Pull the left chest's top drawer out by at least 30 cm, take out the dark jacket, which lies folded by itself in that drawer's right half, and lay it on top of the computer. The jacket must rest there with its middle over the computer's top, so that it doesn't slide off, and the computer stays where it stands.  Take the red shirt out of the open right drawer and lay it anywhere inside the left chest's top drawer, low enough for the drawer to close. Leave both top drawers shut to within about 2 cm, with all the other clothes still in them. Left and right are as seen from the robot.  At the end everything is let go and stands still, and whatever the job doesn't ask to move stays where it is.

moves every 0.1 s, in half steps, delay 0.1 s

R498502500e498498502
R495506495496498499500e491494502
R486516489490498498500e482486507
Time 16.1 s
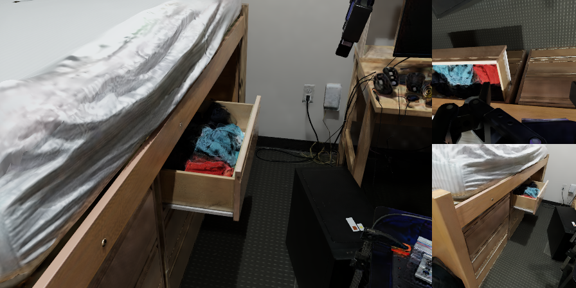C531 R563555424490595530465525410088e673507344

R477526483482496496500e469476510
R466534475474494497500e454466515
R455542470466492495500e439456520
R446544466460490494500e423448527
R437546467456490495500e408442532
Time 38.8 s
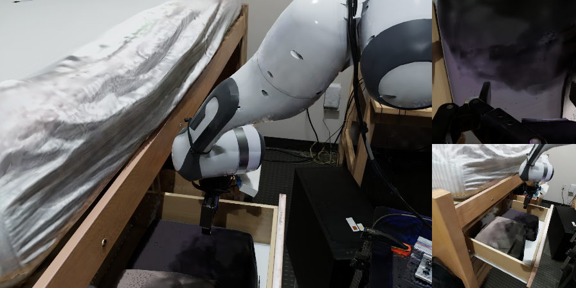C531 R498670429491600500482498402087e558529360

R442592533505494505500
R436600532505494507500
R449586528503494505500
R464598525503494505500
R473604521504494503500
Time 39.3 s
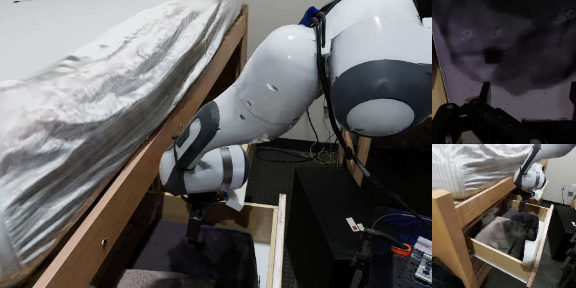C531 R489681432487599501483499402087e552539364

R480610516504494503500
R485604515
R487596514
R489584514
R489574512
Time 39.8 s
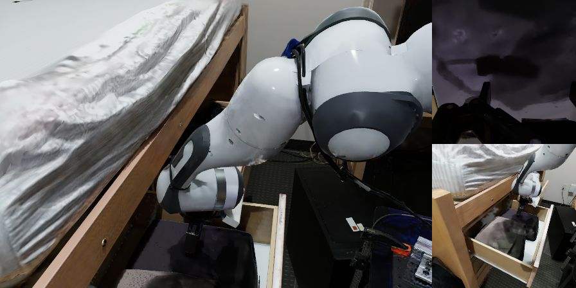C531 R487695433485599502483500401087e548550367

R492566511
R494554511
R496550509
R498550510
R500550508
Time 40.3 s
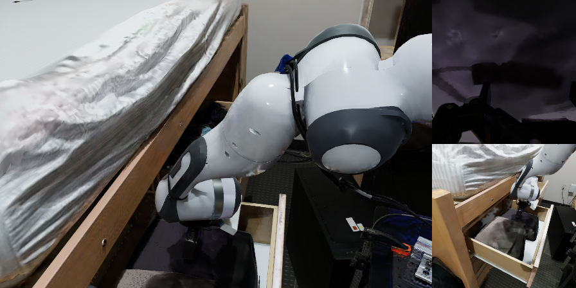C531 R486699434485599503484500401087e547555368

R500552508
R503550507
R503548507
R503542507500496500460
R501538506500496500460
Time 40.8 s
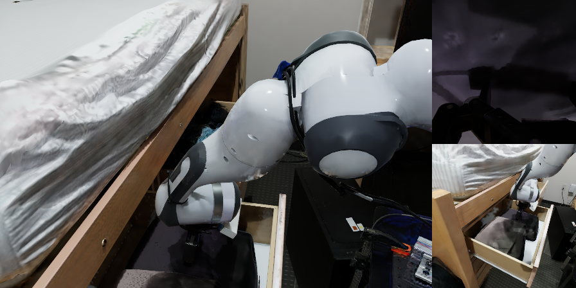C531 R486702434485599503484500401083e547557369

R501534506500496500460
R503534507500496500460
R503534507500496500460
R503530507500498500460
R503522507500498500460
